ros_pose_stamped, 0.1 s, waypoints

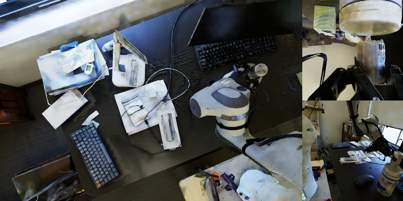R 499 -134 270, 9 -93 -36, 100 10 -1, 42. Camera 498 333 1048, 8 -3 -100, -39 -92 0
pose: {position: {x: 0.4987, y: -0.1337, z: 0.2703}, orientation: {x: 0.552, y: 0.613, z: -0.384, w: 0.415}}
gripper: {position: 0.0420}

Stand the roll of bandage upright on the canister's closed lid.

pose: {position: {x: 0.4953, y: -0.1366, z: 0.2543}, orientation: {x: 0.552, y: 0.619, z: -0.377, w: 0.412}}
gripper: {position: 0.0012}
